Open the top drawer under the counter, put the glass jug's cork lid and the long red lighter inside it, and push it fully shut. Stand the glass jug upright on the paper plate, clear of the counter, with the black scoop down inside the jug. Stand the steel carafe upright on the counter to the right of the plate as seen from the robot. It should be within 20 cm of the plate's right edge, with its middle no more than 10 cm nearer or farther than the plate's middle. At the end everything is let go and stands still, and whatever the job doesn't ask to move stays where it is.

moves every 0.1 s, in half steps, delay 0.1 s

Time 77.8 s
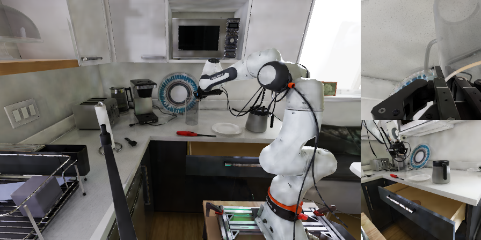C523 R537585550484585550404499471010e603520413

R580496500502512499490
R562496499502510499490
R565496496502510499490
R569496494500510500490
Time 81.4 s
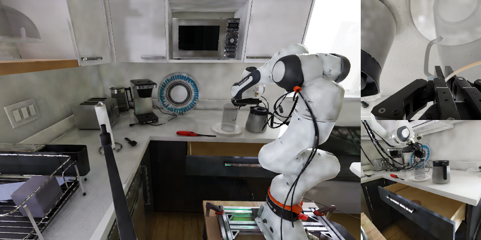C523 R608596539505585552401498513010e608513392

R489504522501498497520
R491502521501498497520
R491508514499498496511
R492512512497498497500
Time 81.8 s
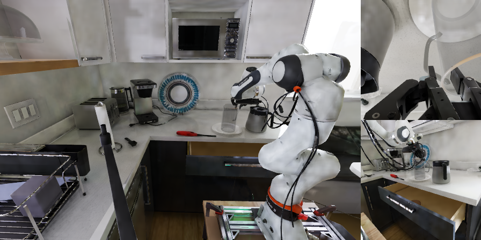C523 R608595540505584554401498513029e608513392

R491512510494496496500
R491512510495496498500
R489512511
R490512508
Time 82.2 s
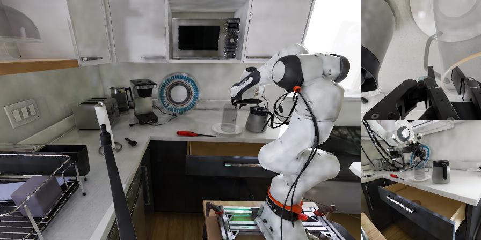C523 R608595541506584554401499512030e609513393

R494508507
R497504503
hold
hold
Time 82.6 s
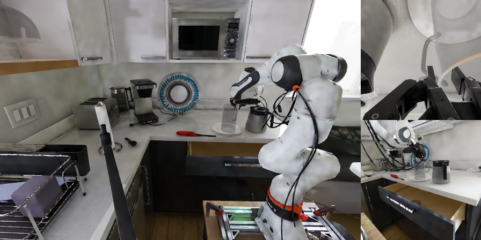C523 R607597542505585552401499511030e609514395

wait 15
R499502496
R499502496
hold
hold
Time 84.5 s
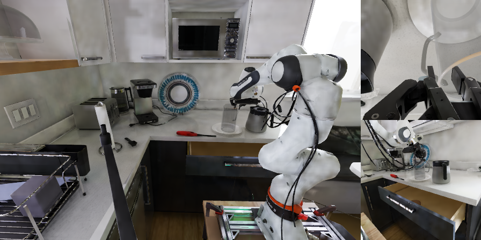C523 R607597542505585552401499511030e609514395

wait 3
R498464490
R498428479
R471402475497490497500
R445390477493478494500
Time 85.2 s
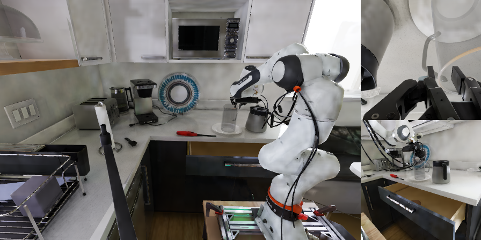C523 R607592540506585552401500511030e608513392

R420410489491468493506
R409436500488462492506
R423464512489466494505
R421474519487464494500
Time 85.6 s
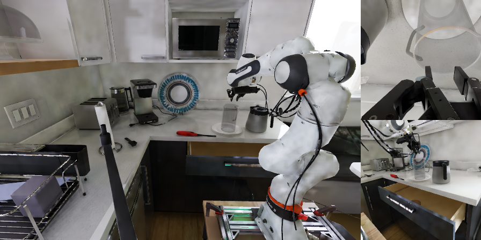C523 R596579536503587549400505497037e606512386

R417476525487462494500
R425480528488466496500
R418480531488464496507
R412482529487462494507
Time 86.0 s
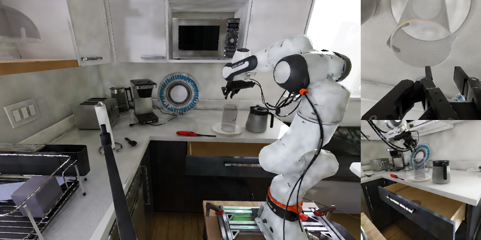C523 R586574534499590544402509480037e606513388

R423486529488466496505
R418494526488464496500
R412502522487460494500
R427506523488466496500
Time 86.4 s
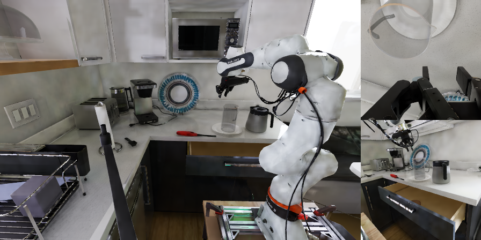C523 R574572534496592538408511463044e606513392

R422516520488466496508
R419524517487462494508
R431524517490468496506
R428532514490466496500
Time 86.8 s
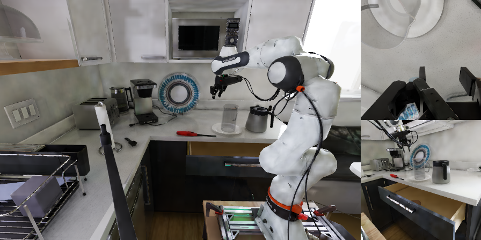C523 R563574532493595531416512447051e605515397

R428540509489464494500
R435540511489468494500
R432546508489468494507
R434552507491466493507
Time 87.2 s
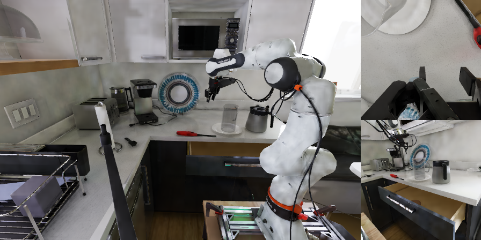C523 R553580529492597524426510433052e603516402

R436554506491466493505
R438560506491466493500
R437564504490466491500
R436568502490466491500
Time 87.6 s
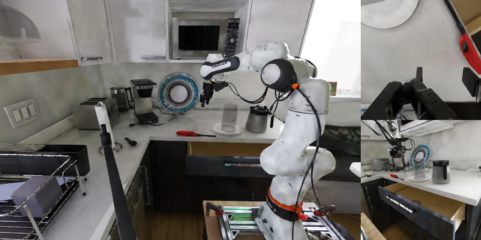C523 R543588526492598517439508421058e602518406

R454550510493476494500
R454552510494476496507
R455556507494476496507
R447566502493472494506
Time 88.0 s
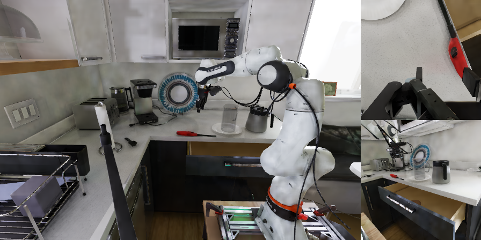C523 R536597523493599511450507414062e600520411

R455554507496478495500
R455558505496476495500
R452562504494476496500
R449566503494474496500
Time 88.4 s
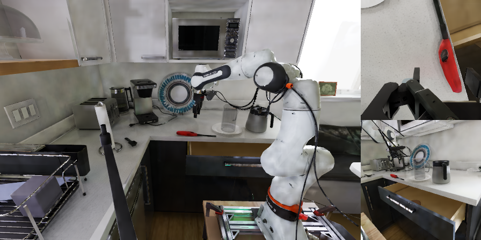C523 R530606519496600507461505408065e598522415

R456556509495478498500
R458550513497480497507
R463544515497482499507
R465538516497484499505
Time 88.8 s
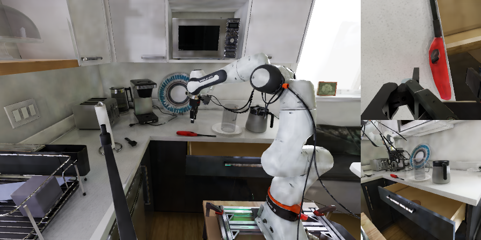C523 R524614516498600503471502404070e595524418

R467534515497486499500
R471530518497488499500
R475524519500490500500
R478522520500492500500
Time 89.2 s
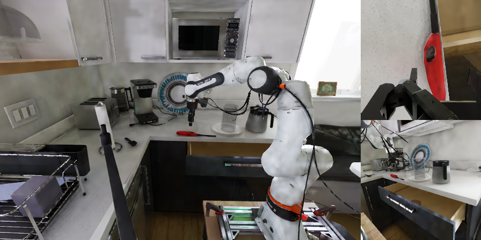C523 R520619514499600501477501403072e594526421

R480520519500492500500
R480518519500492500500
R480518519498492501500
R482516520
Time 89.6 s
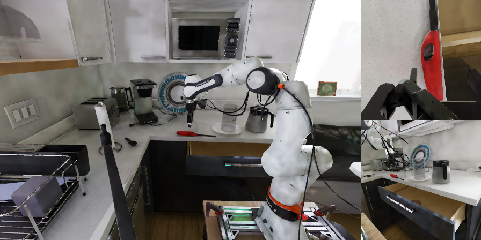C523 R519621513500600500481500402072e593528422

R487512522
R490508523
R492506523
R492504523
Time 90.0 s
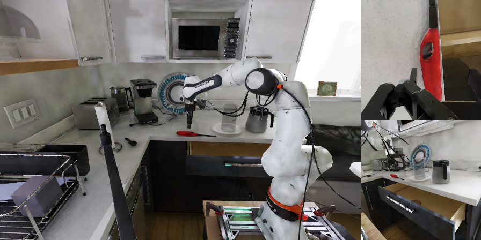C523 R518622513500600499482499402072e592528423

R492504523
R493504520
R495504515
R497504508
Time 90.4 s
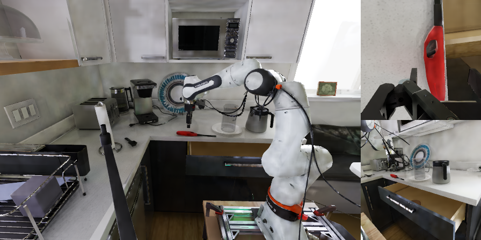C523 R517622515500600500483500401072e592529425

hold
hold
R503496497
R503496497
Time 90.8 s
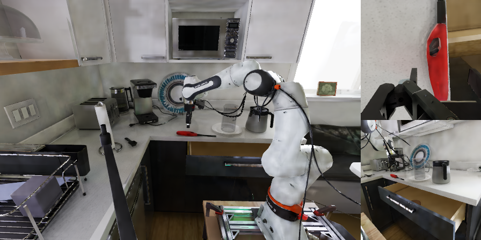C523 R516623516500600499483499401072e592531426

R503498497
R503498497
R503498497
R503498497
R503498497
R503498497
R503498497
R503498497
R503498497
R503500497
hold
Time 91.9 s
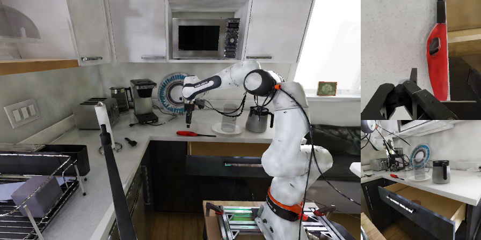C523 R516623516500600499483499401072e592530426

hold
hold
hold
hold
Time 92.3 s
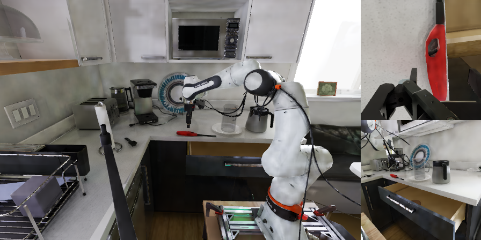C523 R517623516500600499483499401072e592530426

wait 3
R494526507503488501500
R487550512503474501500
R486572514503474501500
R484586515501480502500
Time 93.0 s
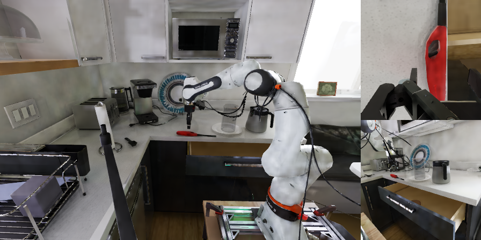C523 R517625515500600500490500401072e592530426

R484576515501488502500
R486562514501494502500
R486540512
R486526512
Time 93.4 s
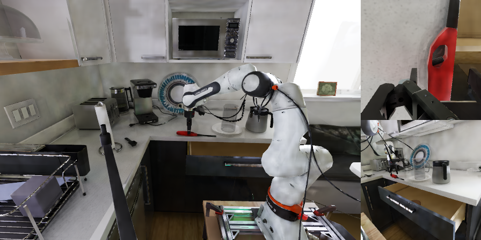C523 R517635516501600499495499400072e592533429

R485518510
R487514510
R487514510
R487514512
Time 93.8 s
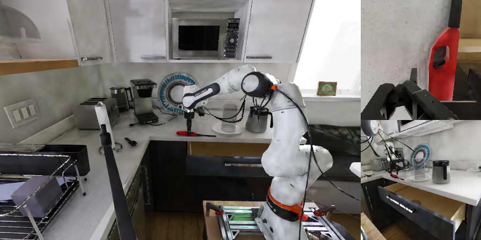C523 R517637516501600499496499400072e592534430

R487514512501498502460
R487514512501498502460
R487512510501498502460
R488508509501500502460
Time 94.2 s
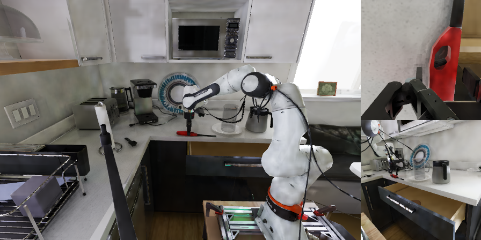C523 R516638516500600500496500400054e591534430

R490502508500500500460
R494498507500500500460
R495498504500500500460
R499500503500500500460
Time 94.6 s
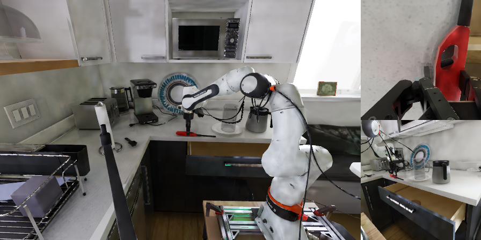C523 R515638517500600500497500400040e591535431

R502500499
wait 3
R503472497
R503444497
R503418497
